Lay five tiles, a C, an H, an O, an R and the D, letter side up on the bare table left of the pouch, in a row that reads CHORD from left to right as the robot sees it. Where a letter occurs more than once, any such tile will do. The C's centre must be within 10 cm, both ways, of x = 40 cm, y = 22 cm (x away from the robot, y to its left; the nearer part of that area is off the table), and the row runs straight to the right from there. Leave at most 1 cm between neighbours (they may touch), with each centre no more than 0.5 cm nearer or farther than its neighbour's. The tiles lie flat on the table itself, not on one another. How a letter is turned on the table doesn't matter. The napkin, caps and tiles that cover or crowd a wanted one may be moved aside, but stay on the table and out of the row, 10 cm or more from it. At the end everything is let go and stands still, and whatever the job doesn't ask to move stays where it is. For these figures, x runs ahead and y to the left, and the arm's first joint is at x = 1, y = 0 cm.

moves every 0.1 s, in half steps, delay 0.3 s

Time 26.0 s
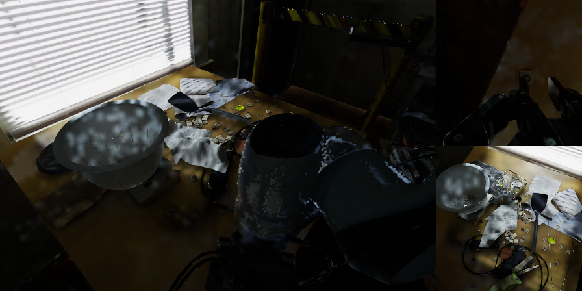C542 R515626295499600499403500524029e596479317

R474462679505450496500
R469488686506444495500
R466498681506438495500
R458500675506436495500
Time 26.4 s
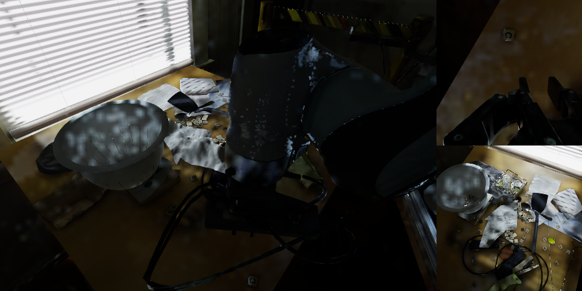C542 R511610311498600497400498507029e604472325

R448504673505434496500
R444508674505432496500
R441512676503432495500
R439512675502432493500
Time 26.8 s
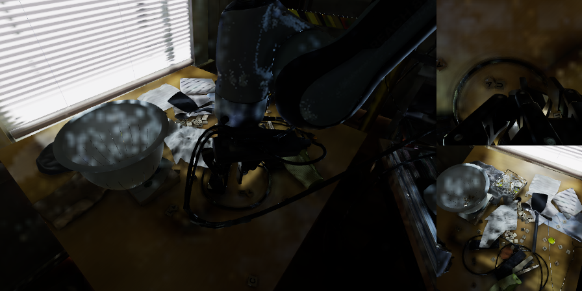C542 R506608343497600498404497473029e603473334

R435514673502434493500
R433514670502436493500
R431514668501438494500
R430516669499444493500
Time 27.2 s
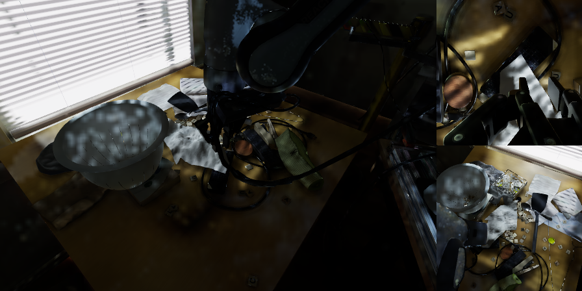C542 R500607371498600500419498442029e597477342

R430516672499448493500
R428526671498454494500
R428534671499458496500
R432562647499472496500
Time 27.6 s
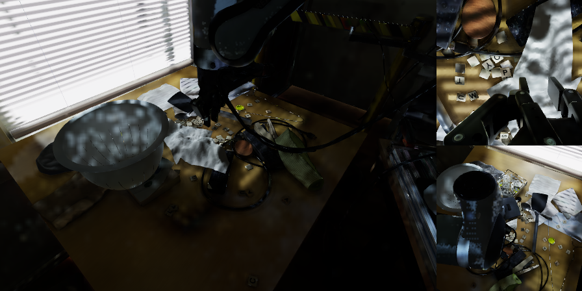C542 R494607394498600501436499423029e591484351

R438588626499484496500
R448606585499492496500
R455614553497496497500
R465602524
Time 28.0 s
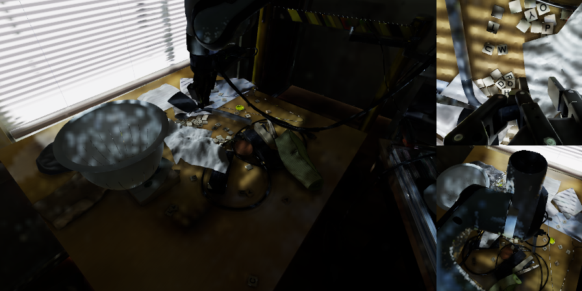C542 R487611422499600501452500412029e583499363

R470584511
R474562506
R477546506
R479532507
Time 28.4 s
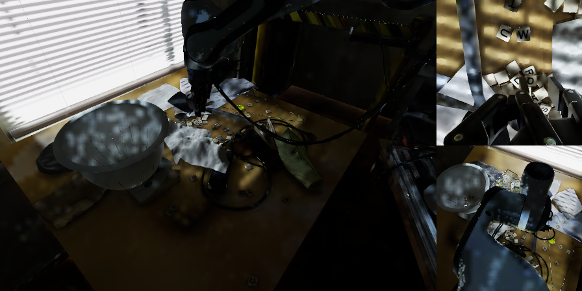C542 R485625428500600500454500411029e578511369

R482526507
R484522506
R484520506
R485516504
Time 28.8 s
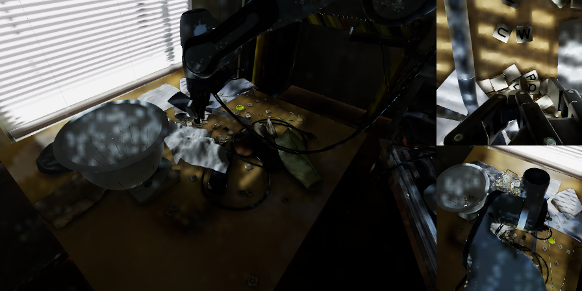C542 R484631428501600499454500411029e577517370

R485514504
R485512504
R485512504
R485512504
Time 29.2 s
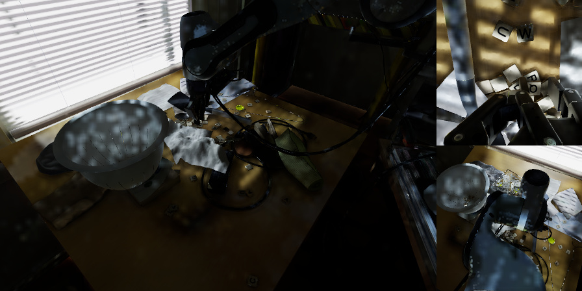C542 R484633428500600499454500411029e576518370

R487512503
R491510502
R496504501
hold
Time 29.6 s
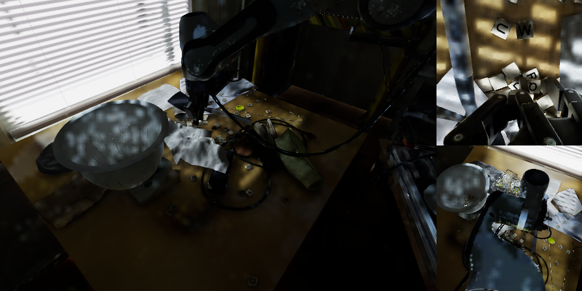C542 R483633428500600499454499411029e576519370

R503496500
R504496499
R506496498
R506498498
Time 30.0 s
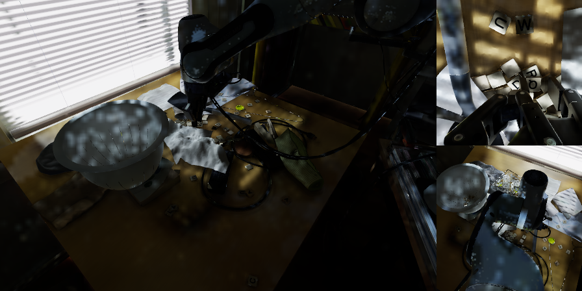C542 R481635428499600500454500411029e575521370

R505498496
R505498496
R505498496
R504498499
R504496499
R503496500
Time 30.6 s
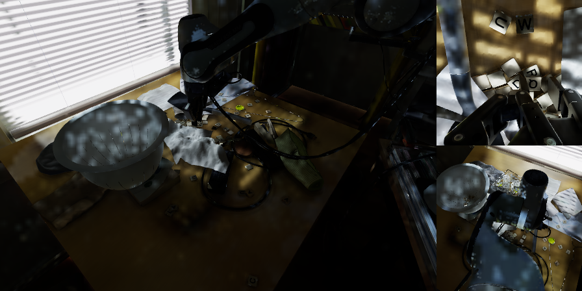C542 R481634428499600500454499411029e576521370

R503496500
R503496500
R503496500
R503496500
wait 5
R504502499502506499500
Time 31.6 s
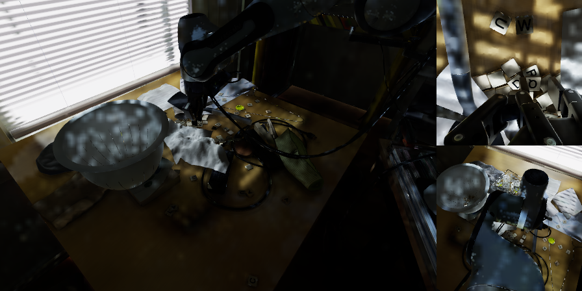C542 R481634428500600499454499411029e576521370

R506502501502510499500
R507502502502514499500
R507502502502514499500
R507500502502510499500
R504500502502506499500
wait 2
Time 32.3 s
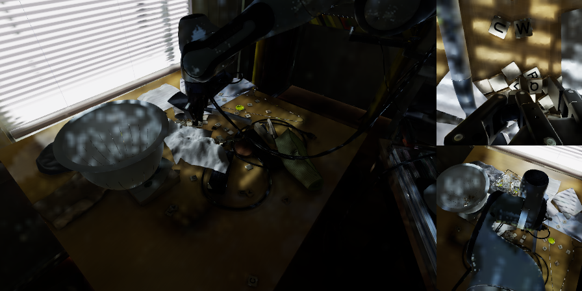C542 R482634429500600499450500414029e576520370

hold
hold
R500504497
R500508497
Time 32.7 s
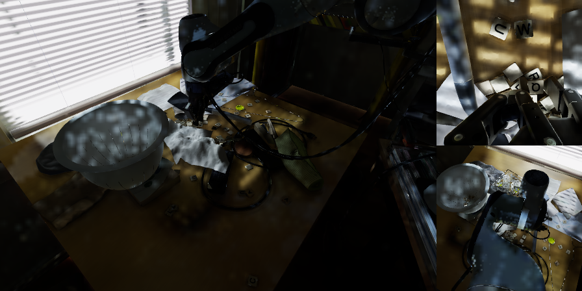C542 R483634429501600499448500414029e576520370

R500510497
R499512498
R497510500
R496508501
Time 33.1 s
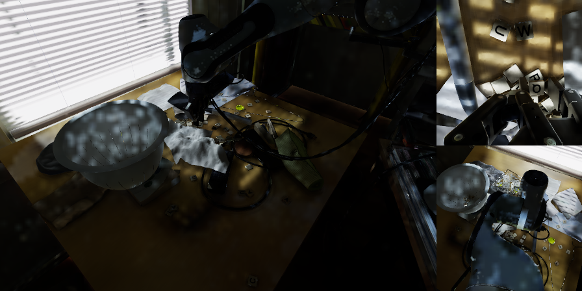C542 R483635429501600500448501415029e576520370

R496506501
R494506502
R494506502
R494506502
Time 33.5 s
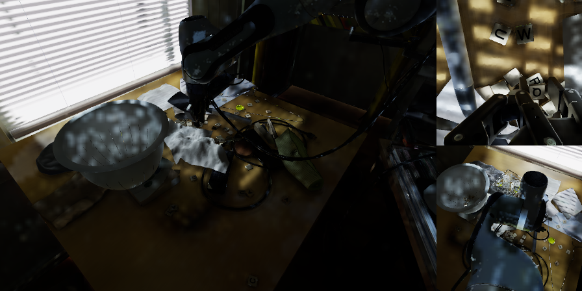C542 R484635428502600500448501415029e575520370

R494506502
R494506502
R496504501
R496504501
R496504501
R498504501
hold
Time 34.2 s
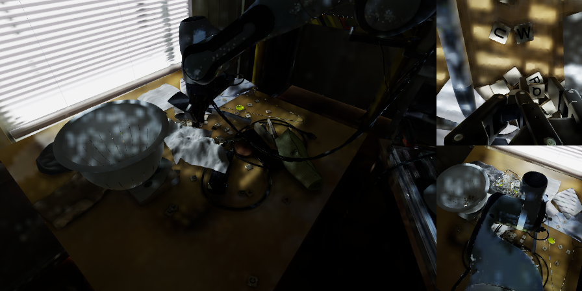C542 R483636428501600500448500415029e575520370

hold
hold
hold
hold
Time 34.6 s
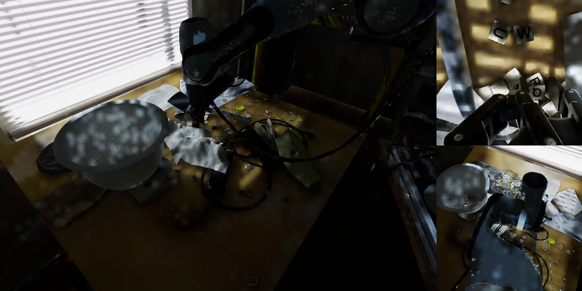C542 R483636428501600500448500415029e575521370

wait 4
R497498500498500501471
R498500501498500501471
R498500501500500500474
R500500500500500500482
R500500500500500500482
R500500500500500500482
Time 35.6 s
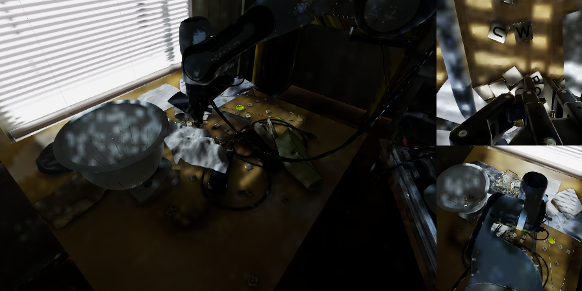C542 R483636428500600500447500415018e575520370

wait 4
R507490496
R513482494
R529456484500504500490
R542430476500510500490
R548414471499526498490
R550406469499540498490
R557420487499558498490
R566436505497570497490
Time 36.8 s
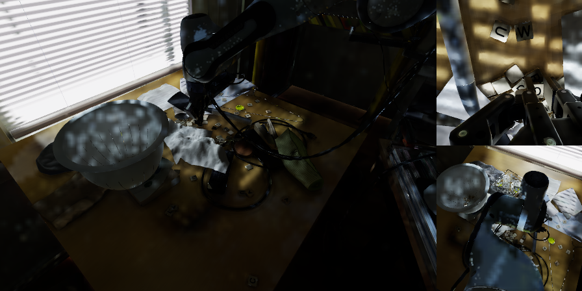C542 R484633429500600500446500416018e576517369

R576460526497584497490
R583474541496594495490
R584486545495602497490
R582492546495604497490
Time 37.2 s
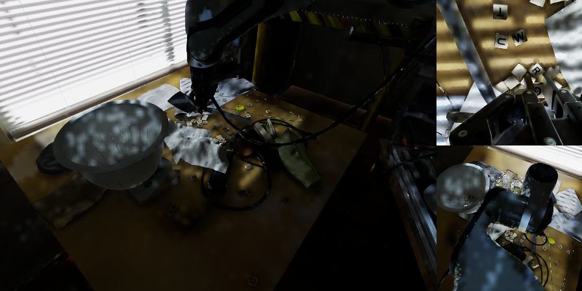C542 R488622430498600501426500433018e579508367

R578504544495602497490
R574514543496600498490
R562536532497586497490
R550556523497572497490
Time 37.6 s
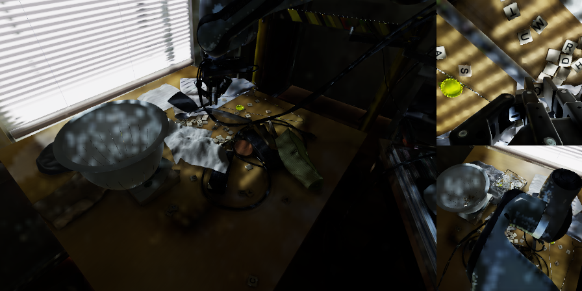C542 R497621441499600501403499476018e580507368

R532564510497548497490
R520566502499528498490
R510554500500516500490
R504542499500510500490
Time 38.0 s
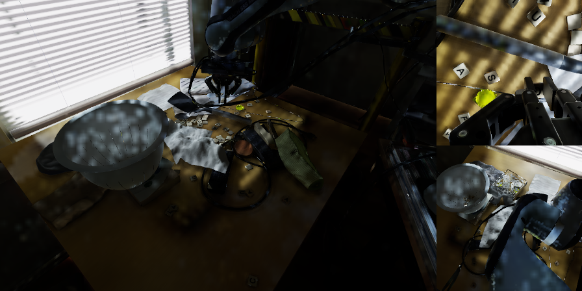C542 R506625448500600500401500516018e581508369

R502528499500508500490
R500520497498508501490
R497514497498508501490
R497510497498506501490
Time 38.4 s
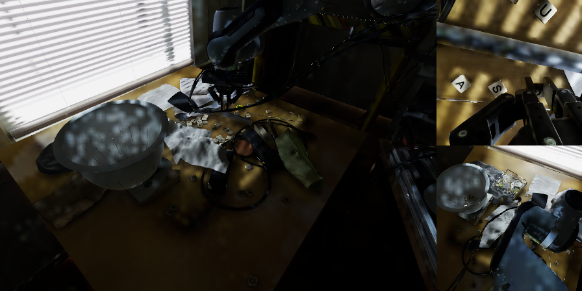C542 R508634448501600500403501523018e579512370

R499508498498506501490
R499504498498506501490
R500504497498506501490
R500502497498506501490
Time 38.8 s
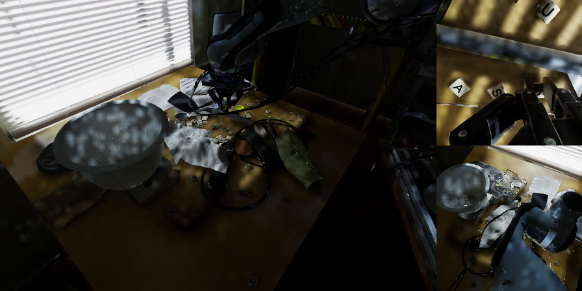C542 R508636448501600500403501523018e578513370

R500502497498506501490
hold
hold
hold
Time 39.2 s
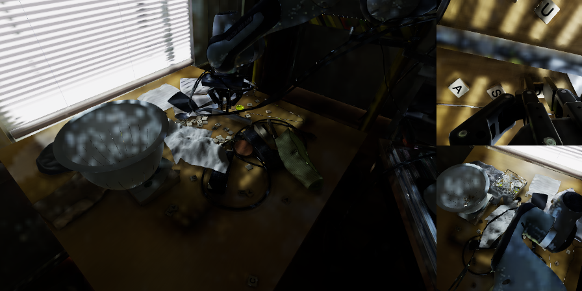C542 R507636448501600500403501524018e578514371

hold
hold
hold
hold
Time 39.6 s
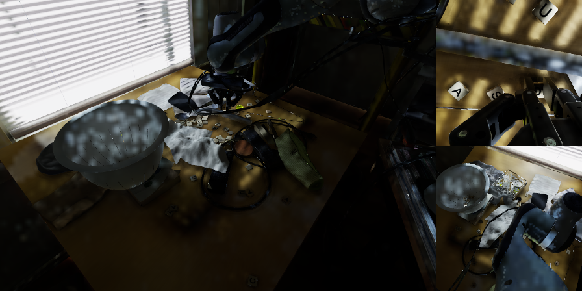C542 R507637448500600500403500526018e579514371

R502498499500500500514
R502500499500500500512
R502500499500500500512
hold
hold
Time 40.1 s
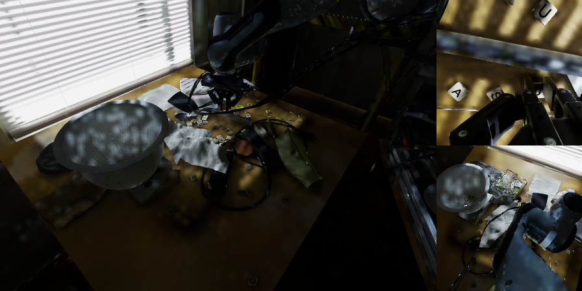C542 R507637448500600499403500526025e579514371

hold
R503490500
R503480500
R500454497500502500500
R497428497500504500500
R487416487499508498500
R482412478499510496500
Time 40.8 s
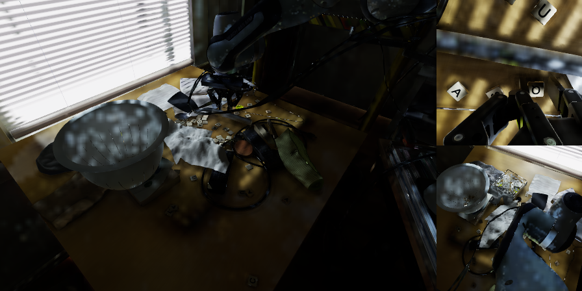C542 R507636448500600500403500526029e579513371

R466426466498514494500
R450440458499514493500
R432462452501518492500
R418480451501520492500
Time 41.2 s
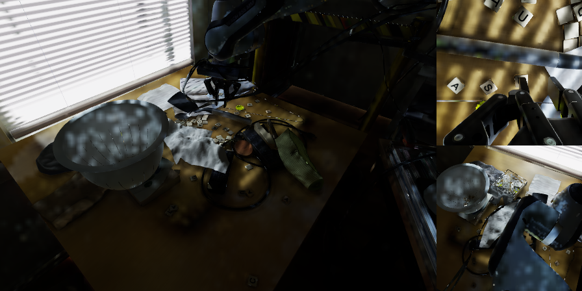C542 R503626447497600500405497530029e580509370

R413502455502518490500
R413520463504516492500
R424544474504514492500
R436558483504510492500
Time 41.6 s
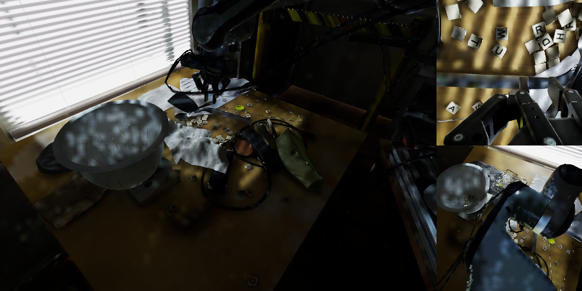C542 R492619439496600498408497540029e578509366

R457564492504506492500
R470564499502502493500
R483554501502500493500
R490544503
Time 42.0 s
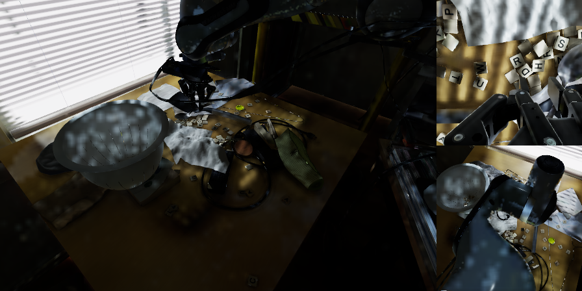C542 R481623433497600499412498547029e574518365

R493530504
R494522502
R496514501
R497510500
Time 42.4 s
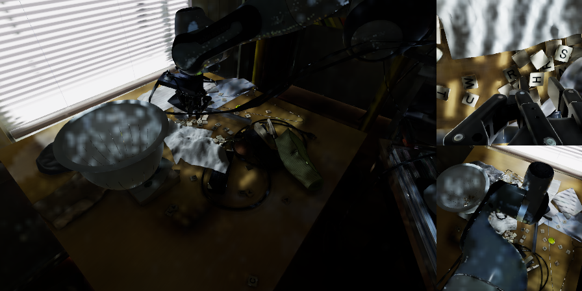C542 R479632433499600500412499548029e572526366

R497508497
R497506497
R497504497
R497504497
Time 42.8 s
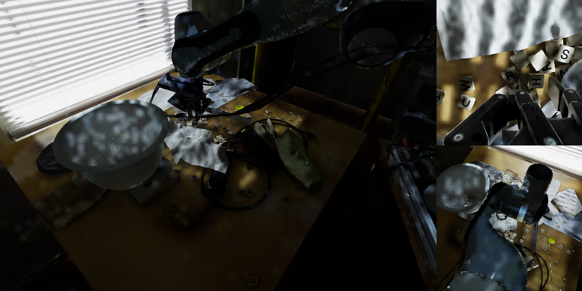C542 R479634433499600500412499548029e572529367

R499504496
R500504497
hold
hold
hold
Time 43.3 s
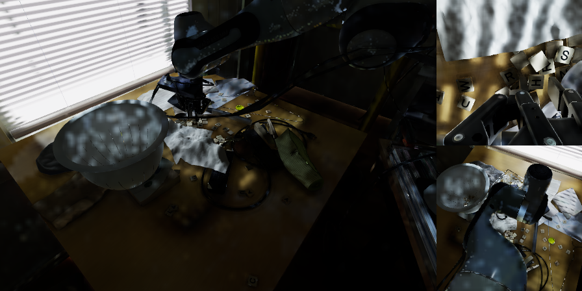C542 R478634433499600500412500547029e571530367

hold
hold
hold
hold
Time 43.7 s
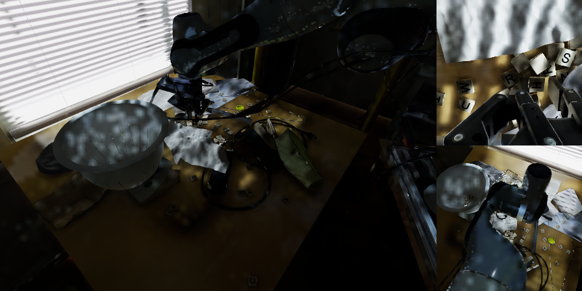C542 R478634433500600499412501547029e571531367

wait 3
R499504498500502500500
R497508500
R498510501500504500500
R498512501
R498510501
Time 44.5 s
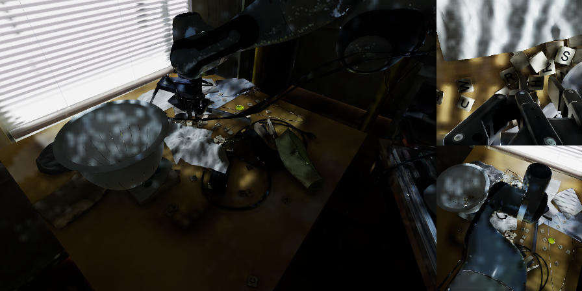C542 R478634433501600500412501547029e571532367

R498506501
R497504503
R497502503
R496502501
